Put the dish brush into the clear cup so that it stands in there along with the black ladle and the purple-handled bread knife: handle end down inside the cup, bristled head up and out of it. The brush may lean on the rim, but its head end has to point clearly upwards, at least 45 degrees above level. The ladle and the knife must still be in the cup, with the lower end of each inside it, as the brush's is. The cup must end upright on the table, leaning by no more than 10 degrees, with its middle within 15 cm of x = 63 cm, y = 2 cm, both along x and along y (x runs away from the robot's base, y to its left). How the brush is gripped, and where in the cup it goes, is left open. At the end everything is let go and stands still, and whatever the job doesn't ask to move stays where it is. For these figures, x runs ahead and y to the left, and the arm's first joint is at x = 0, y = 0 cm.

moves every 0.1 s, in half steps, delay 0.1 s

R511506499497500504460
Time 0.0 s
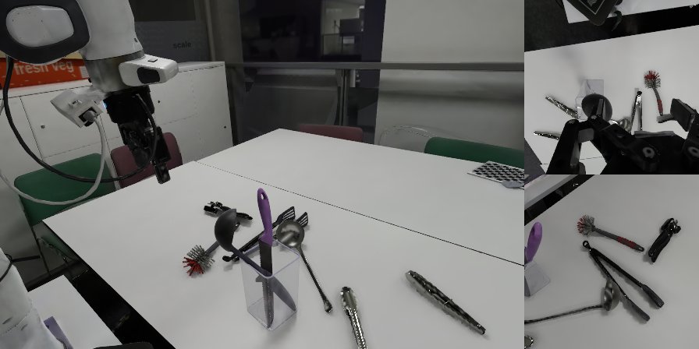C524 R451558385506599511433496574088e341495321

R522512500495500507460
R561520500489500513460
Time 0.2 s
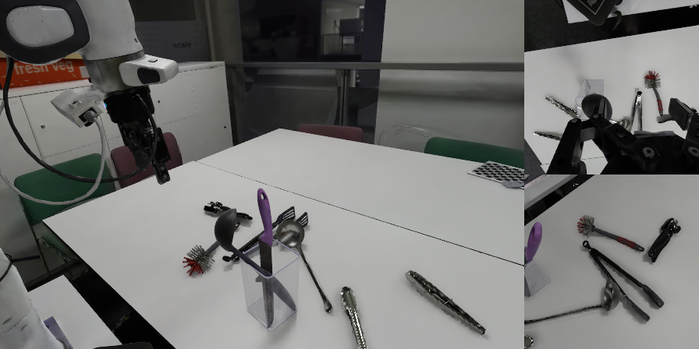C524 R451559385506599511433496574079e342495322

R599524500484498517460
R639528503482496521460
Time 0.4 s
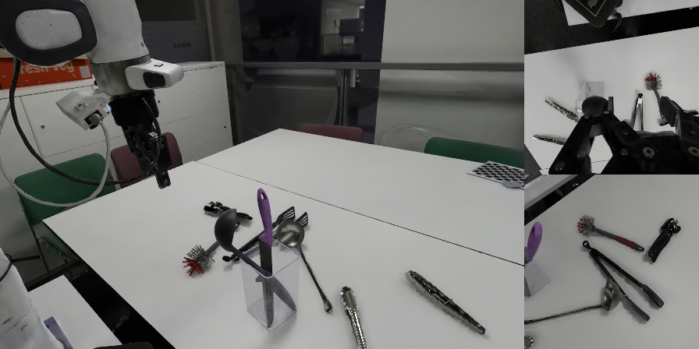C524 R453560385503600509433495574061e345492324

R666536507478496523468
R678546509476496524478
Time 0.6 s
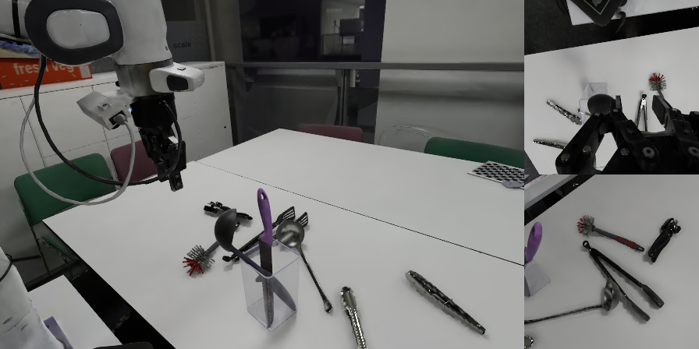C524 R461562384499600506434494575042e354487329

R682552512476496524487
R681560514476494524500
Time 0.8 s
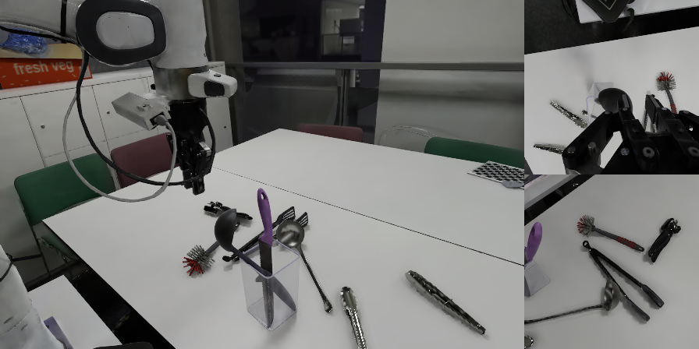C524 R472566384494600501434495575026e367482337

R676566517479496524500
R668578516481496524500
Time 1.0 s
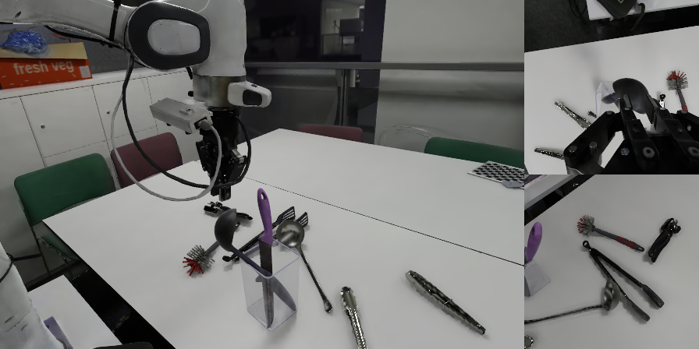C524 R484571385489599496433496575024e380479348

R659586515481496524500
R644600513482496523500
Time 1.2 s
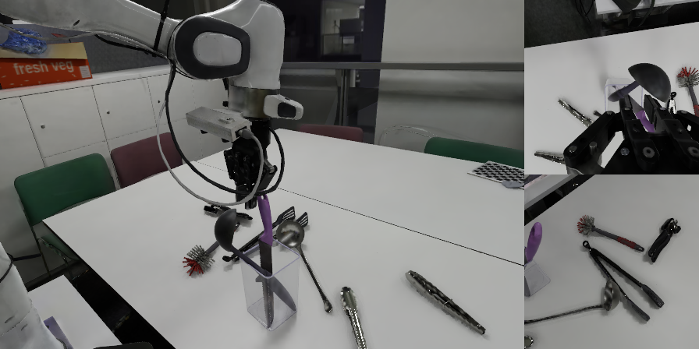C524 R495577385484598492434496575024e394481358

R634610512482496523500
R606612508486496521500
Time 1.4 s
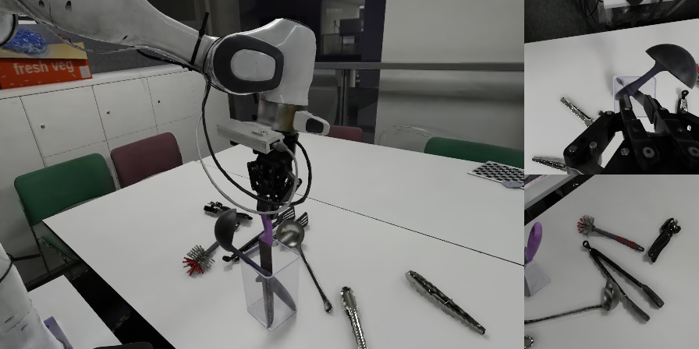C524 R504585386480597487433496574024e406485368

R583608504489496517500
R554580504493498513500
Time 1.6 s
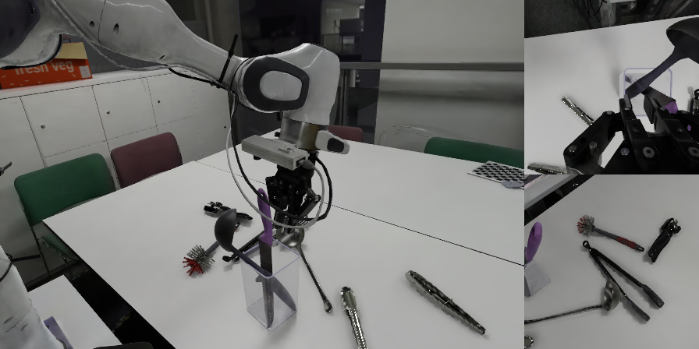C524 R511594386476596483433496574024e416491375

R534552505497498511500
R522520507501498506500
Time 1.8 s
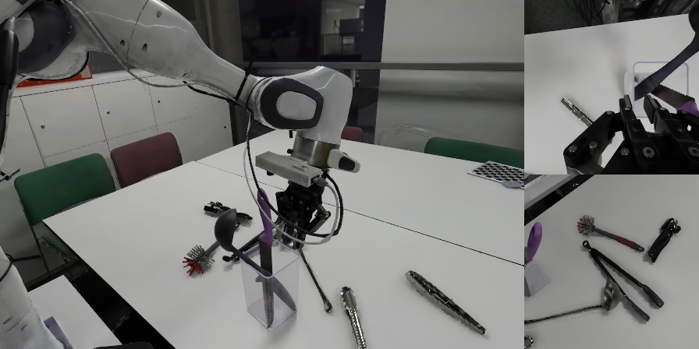C524 R514602386473594480433497574024e422496379

R514498509
R508488507
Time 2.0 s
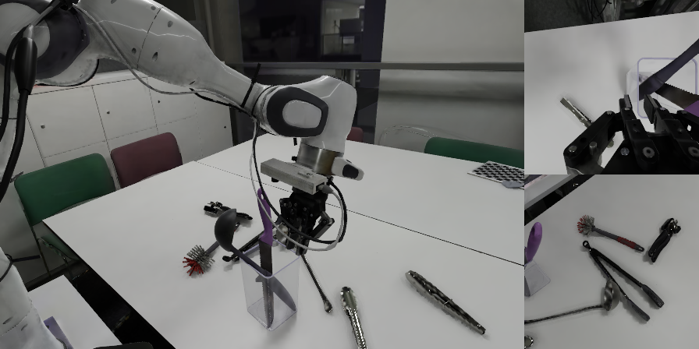C524 R516605386473594479433497574024e424499380

R505486506
R503488505
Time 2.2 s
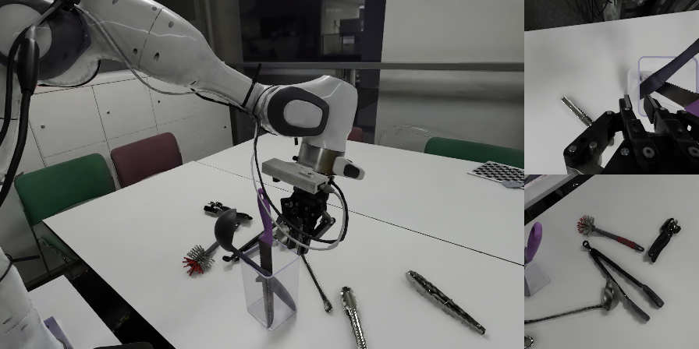C524 R516605386473594479432497574024e424499380

R503492505
R502496504
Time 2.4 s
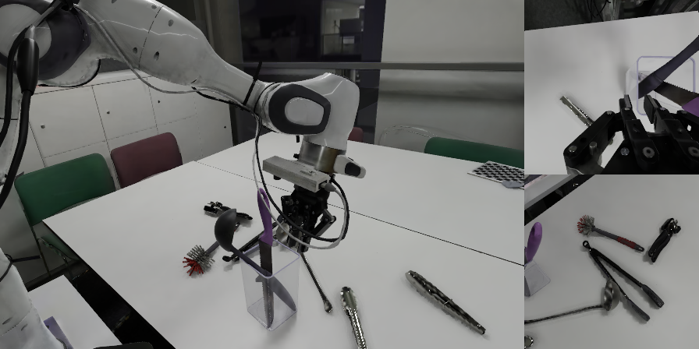C524 R516604387472594480432496574024e425499380

hold
hold
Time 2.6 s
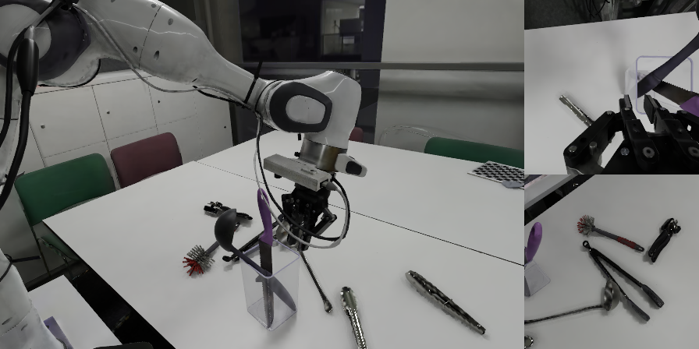C524 R517603387471594481432495573024e425499380

R500504500
hold
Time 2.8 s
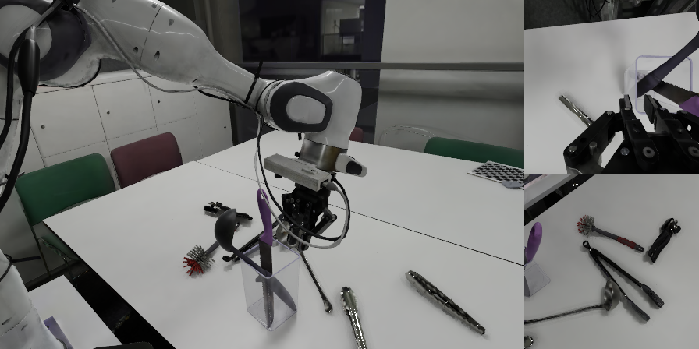C524 R517603387471594481432494573024e425499380

hold
hold
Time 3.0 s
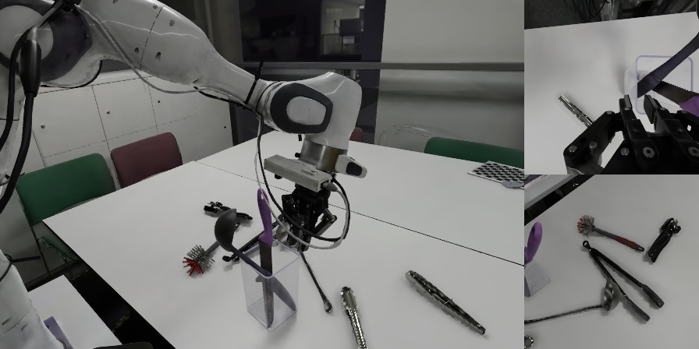C524 R516604387471594481432494573024e425499380

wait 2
R496510500
R490520498
R477546499
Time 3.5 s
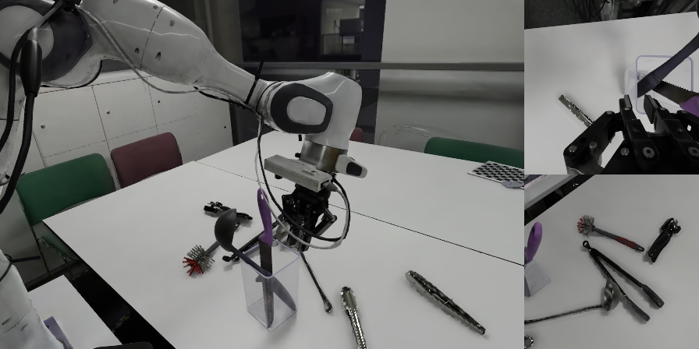C524 R517604387471594481432494573024e425499380

R466570500
R464584496
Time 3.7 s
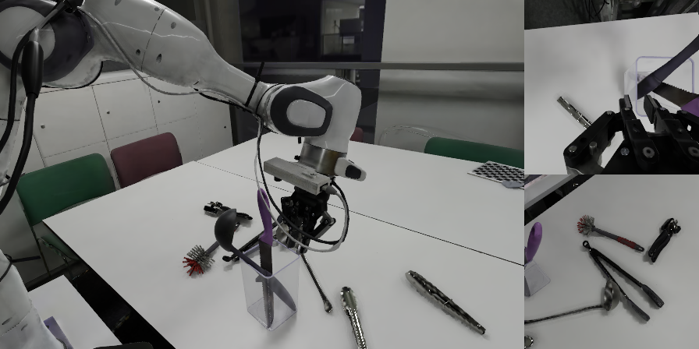C524 R515606387470593480432494573024e425500380

R464588492
R470574491
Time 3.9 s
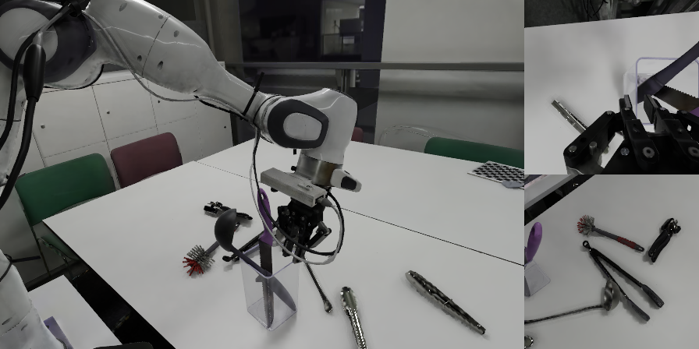C524 R513612387470593480432493573024e426500381

R476558492
R482540496
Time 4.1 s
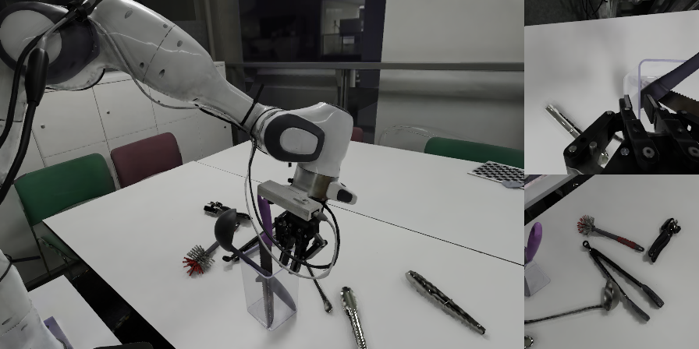C524 R511618385469593480432493573024e426501381

R488526499
R491516500
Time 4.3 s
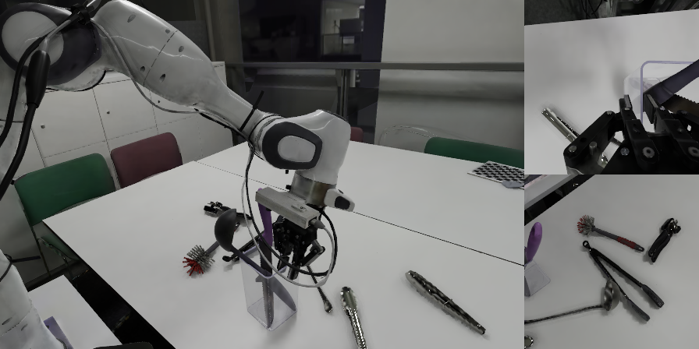C524 R510620385469593480432493573024e426501381

R495510503
R495508503
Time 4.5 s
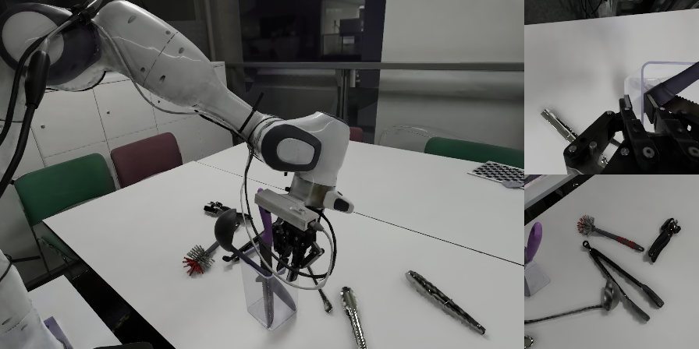C524 R510621385469593480432494573024e427501381

R495508503
R495508503
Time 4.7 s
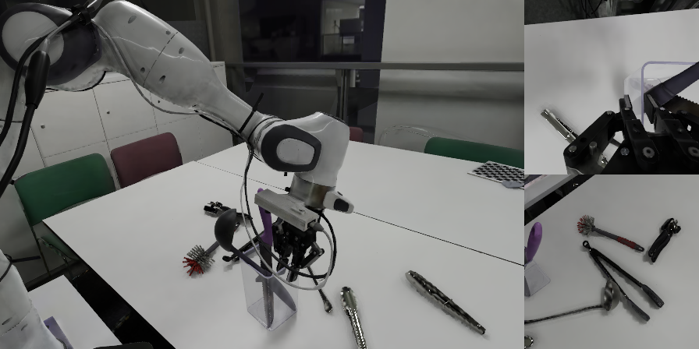C524 R510621385470593480432494573024e427501381

R492506502
R492500502
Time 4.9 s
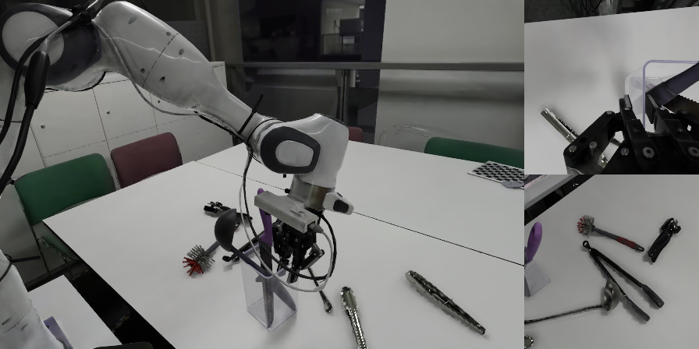C524 R510622385470593480432494573024e426501381

R493496504
R495492503
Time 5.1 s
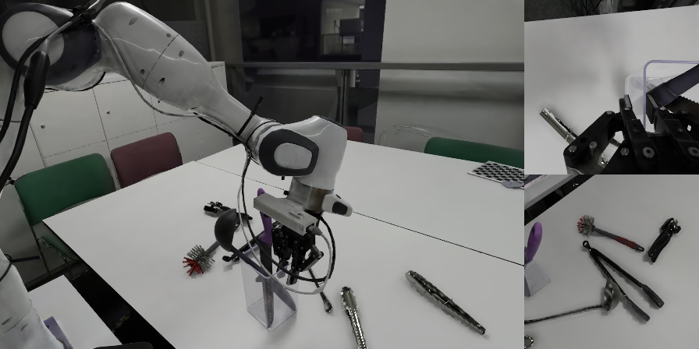C524 R510623385471594480432494573024e426501381

R496490502
R497492499
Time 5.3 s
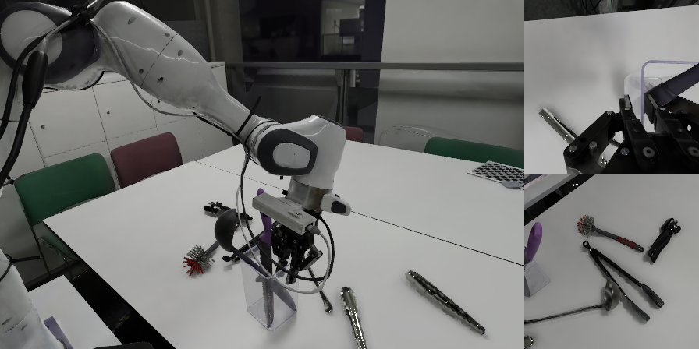C524 R509623385471594481432494573024e426500381

R499496498
hold
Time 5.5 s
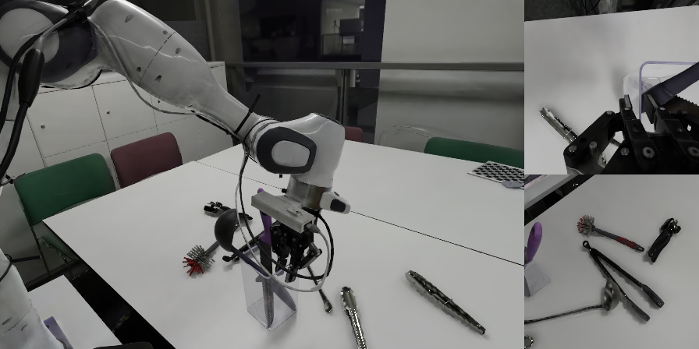C524 R509622385471594481432494573024e425500381

hold
R501502497
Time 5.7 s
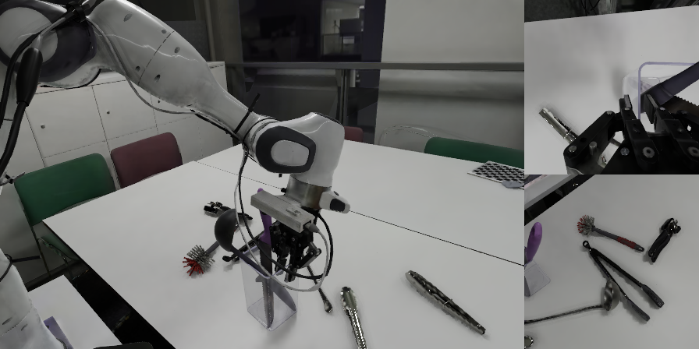C524 R509622385471594481432494573024e425500381

R504502498
R504502498
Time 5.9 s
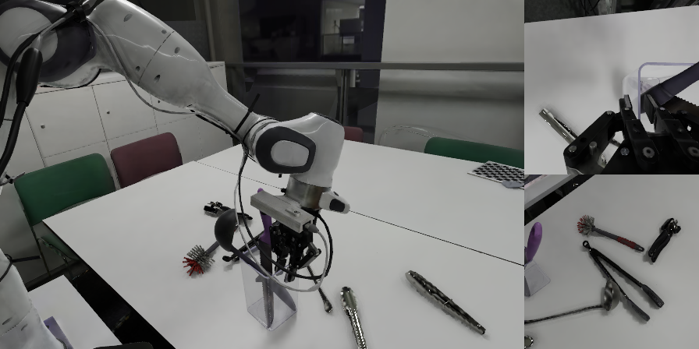C524 R509622385471594481432494574024e425500381

R504502498
R504502498
R504502498
hold
R502502499498500501476
R502504499498500501476
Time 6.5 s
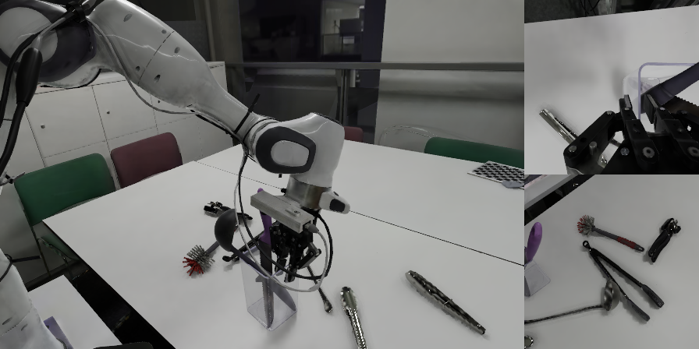C524 R509622385471594481433494574022e425500381

R502504499498500501480
R502504499498500501489
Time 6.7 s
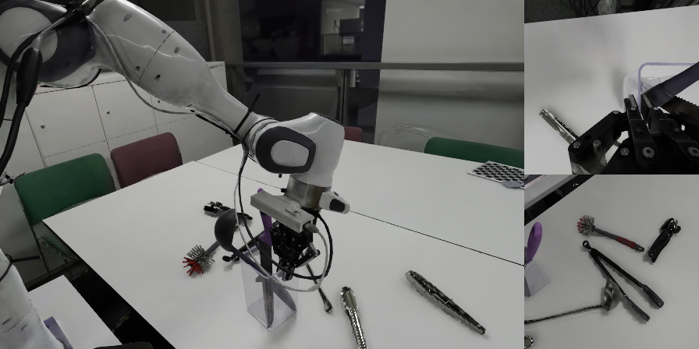C524 R509622385471594481433494574007e425500381

R502504499
R502504499
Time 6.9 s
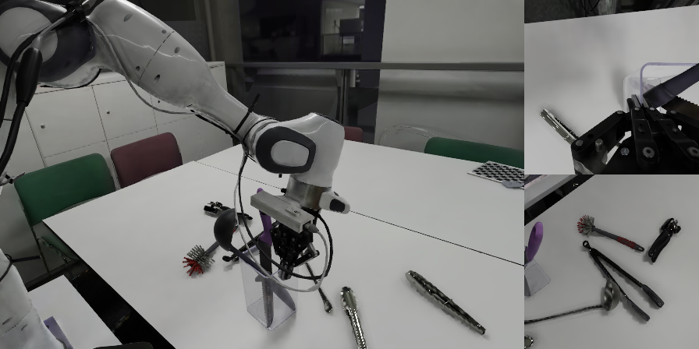C524 R509622385471594481433494574004e425500381

R502504499
R502504499
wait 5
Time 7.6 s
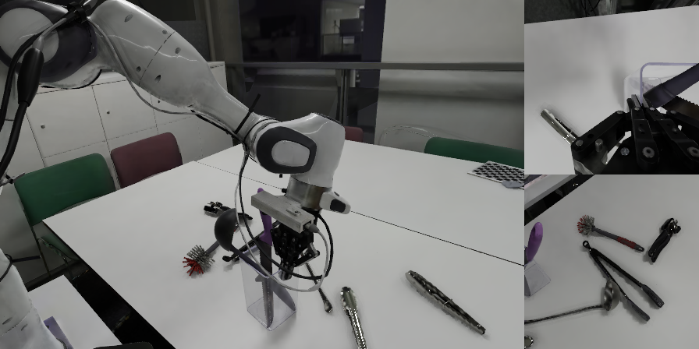C524 R509622385471594481433494574004e425500381

hold
hold
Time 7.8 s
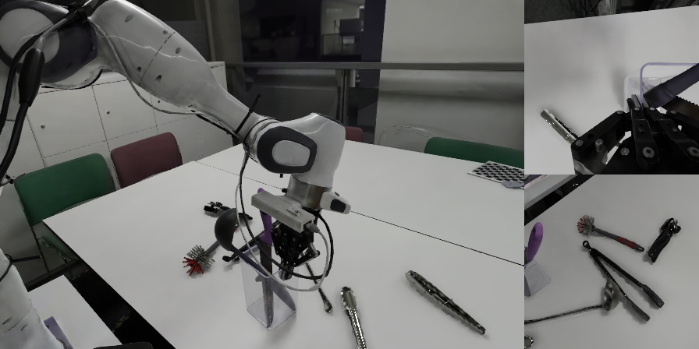C524 R509622385471594481433494574004e425500381

hold
R500490500
R500476500
R498458505
R495440512
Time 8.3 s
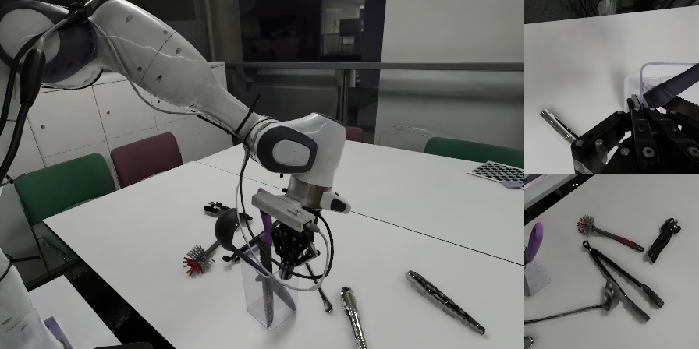C524 R509622385471594480433495574004e425500381

R487422527
R481406541
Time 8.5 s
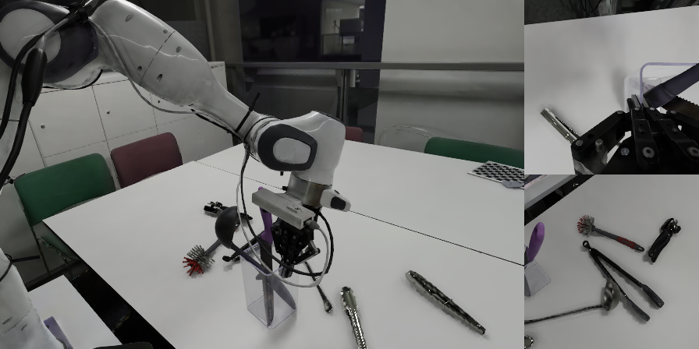C524 R509620386471593480433495574004e425500382

R468400559
R459398573
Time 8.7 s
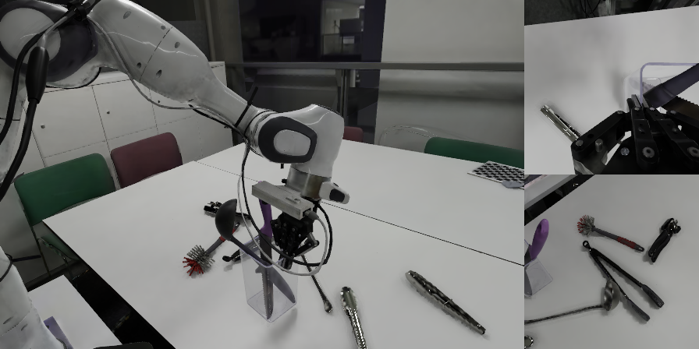C524 R509617390471593479433496574004e424499382

R448408586
R441422596
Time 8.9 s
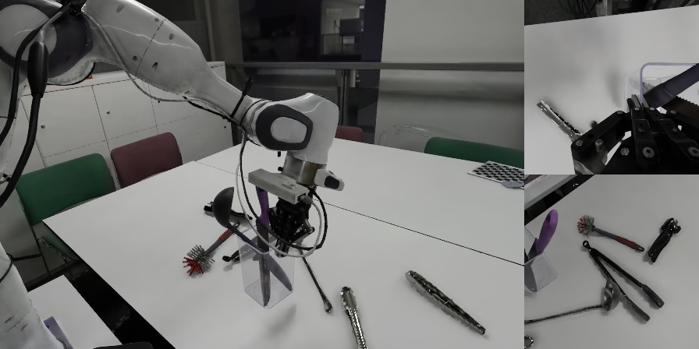C524 R507612396471593479433496574004e422498383

R434438604
R428452609
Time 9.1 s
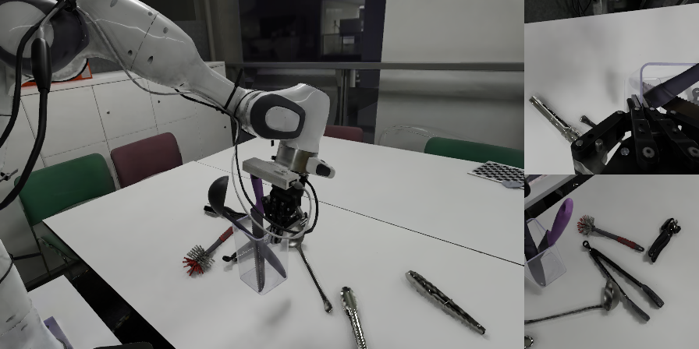C524 R504609403471593479433496574004e419497384

R425458616
R420460620
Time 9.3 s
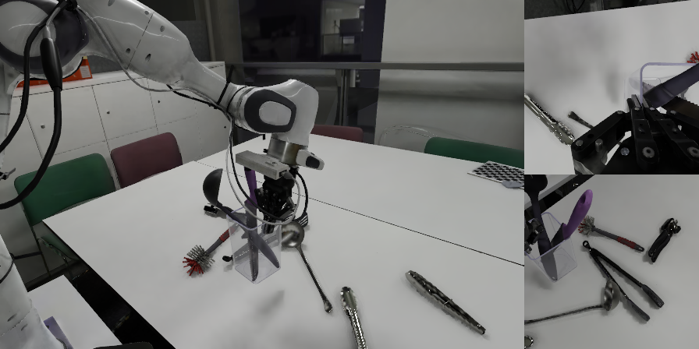C524 R499609412472593478432497574004e417496385

R415460623507500501497
R414458626507502501497
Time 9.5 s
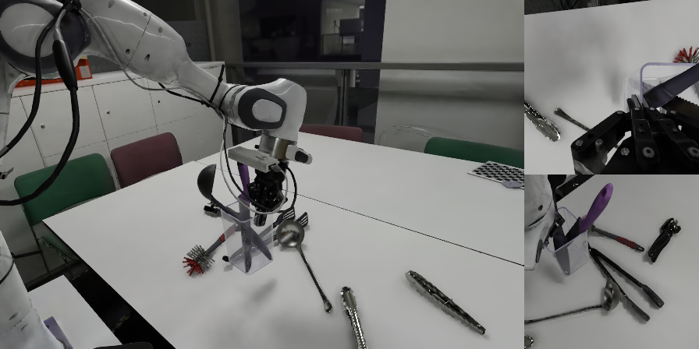C524 R494609421472593477432498573004e416496388

R410456626508502503497
R409454624508502503497
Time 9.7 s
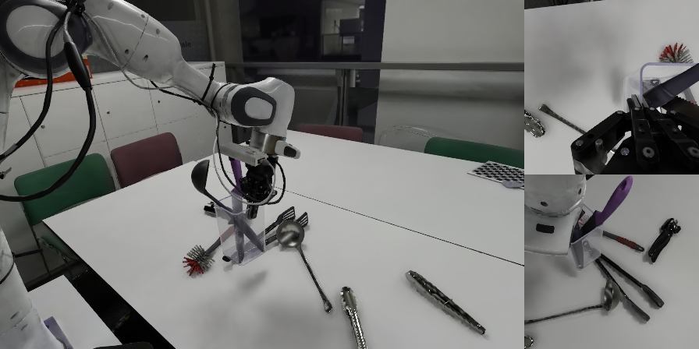C524 R489609431473593477432498573004e414497390

R409456619508502503497
R410458614508502503497
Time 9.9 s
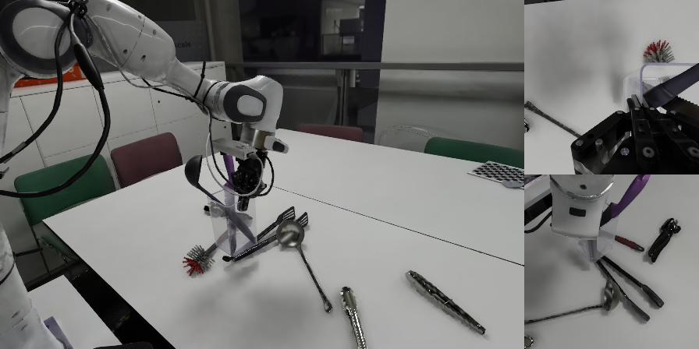C524 R482609441473594477431498573004e412497392

R411460607506504503497
R414460603507504505497
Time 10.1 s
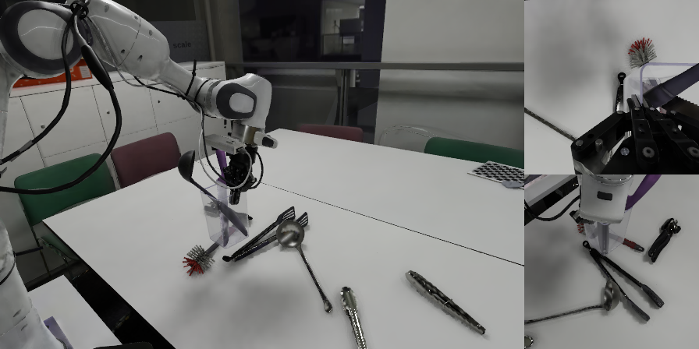C524 R476608450474594477431498573004e410497394

R421468595507502505497
R425474590506502503497
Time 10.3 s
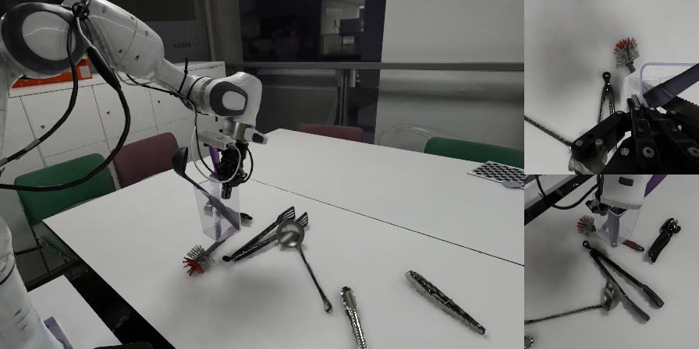C524 R469608458473594478432498573004e408497396

R433486580505502504497
R438494575505502504497
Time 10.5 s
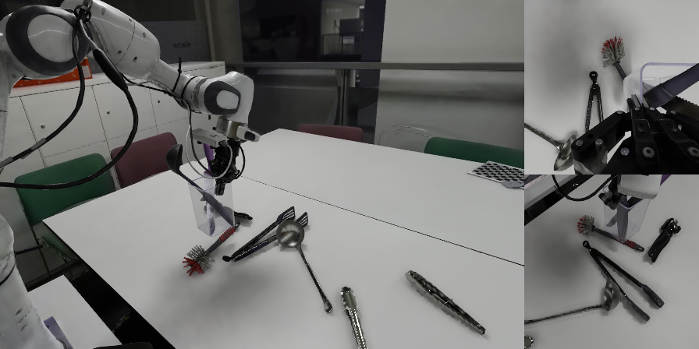C524 R463608464473594478432498573004e407498397

R448500565506502503497
R455502557506502503497
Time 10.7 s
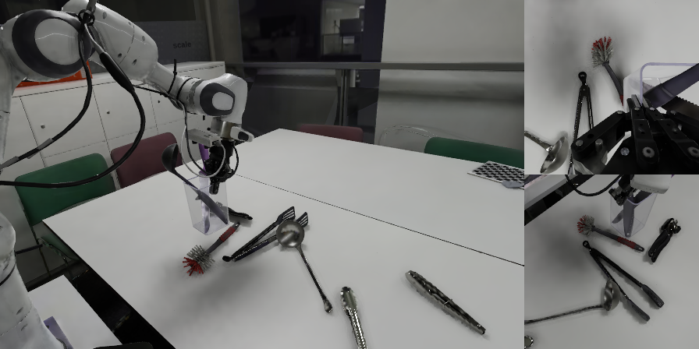C524 R459610469473594477432498573004e406499400

R469496545508502503497
R481490537508502503497
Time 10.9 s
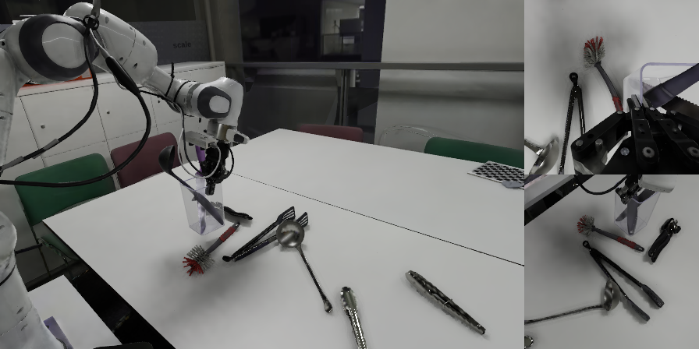C524 R455613472473593476432498573004e406500402

R491480527510502502497
R497474520510504502497
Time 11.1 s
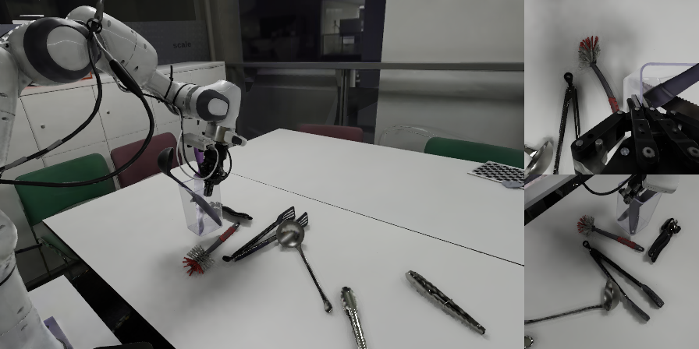C524 R453615474473593476431498573004e406501403

R498470517510504502497
R497468515510502502497
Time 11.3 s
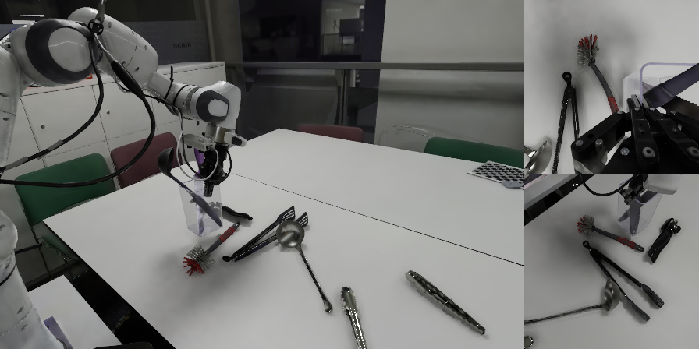C524 R453615474473593476432498573004e406502403

R498468514510502502497
R498468514510502502497
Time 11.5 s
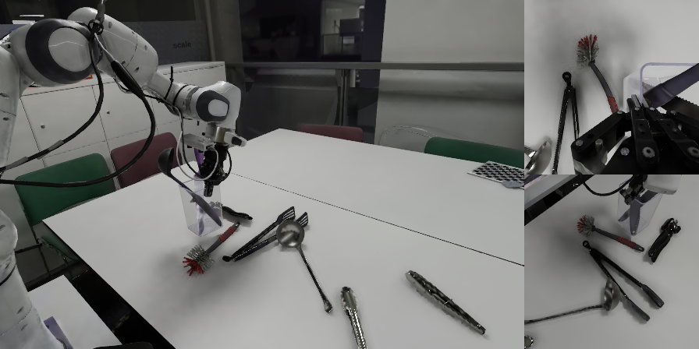C524 R453615475473593477432498573004e406502403

R497470511508502503497
R497474504505500502497
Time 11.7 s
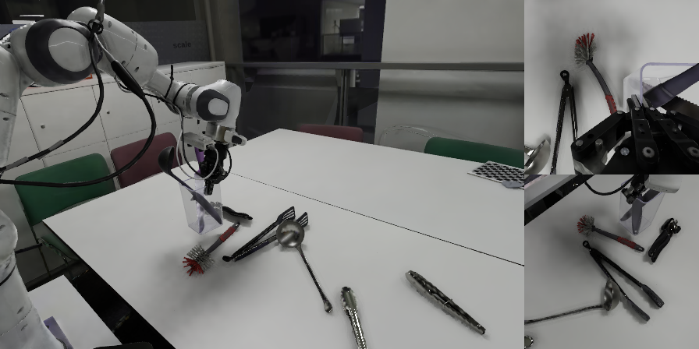C524 R454614476472594478432497574004e406502403

R496482497
R496490493
